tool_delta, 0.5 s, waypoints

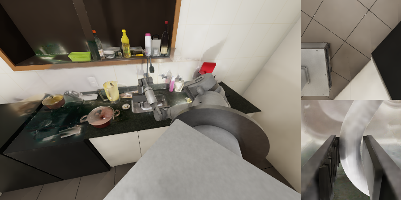R -90 753 763, 0 100 6, 99 0 14, 19. L -715 568 -131, -2 100 -1, -72 0 69, 96. Base. Head -48 41. Camera 799, 0 66 75, 100 0 0

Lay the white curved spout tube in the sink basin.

R543485585500500500494 L500500500 B500500501 E501500
